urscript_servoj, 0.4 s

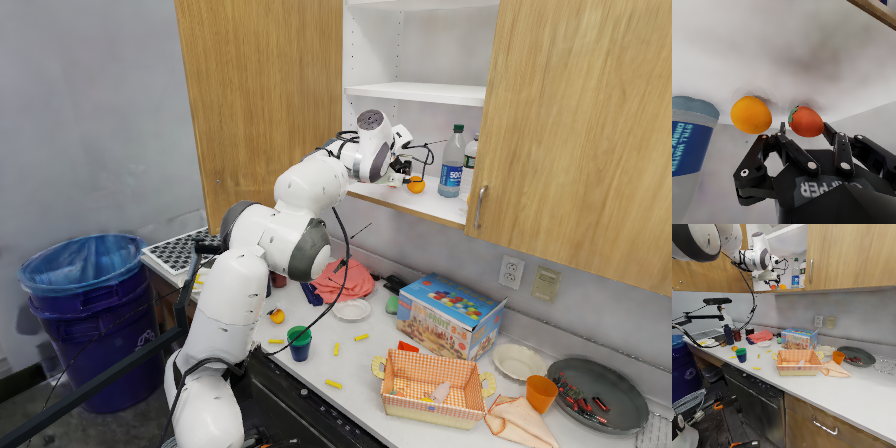R joints -1 22 34 -75 -8 144 -6, 744 380 555, 63 44 -64, -58 81 -1, 68. Camera -51 -567 938, 47 78 -42, 86 -52 0
servoj([-0.0134, 0.3821, 0.5903, -1.3112, -0.1430, 2.5126, -0.1041])
rq_move(59)

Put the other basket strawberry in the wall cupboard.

servoj([-0.1442, 0.1114, 0.6495, -1.5891, 0.0815, 2.5453, -0.2014])
rq_move(57)
